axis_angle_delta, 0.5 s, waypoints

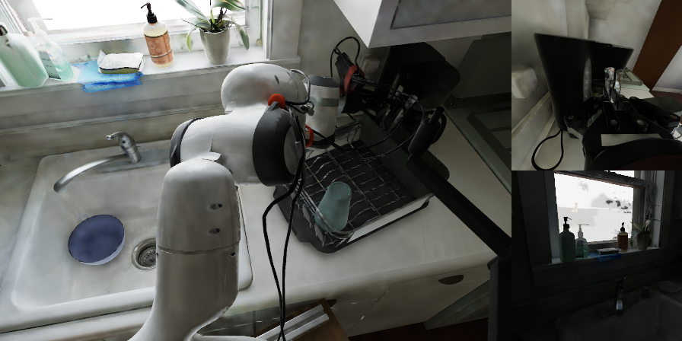R 451 -713 203, -25 -94 -22, -97 22 12, 15. Camera -81 -51 835, 57 -25 -78, -40 -92 0

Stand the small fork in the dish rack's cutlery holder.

position: 0.5 -0.5 -1.9; rotation: 0.40 -0.89 0.21 2.2; gripper: 0.0
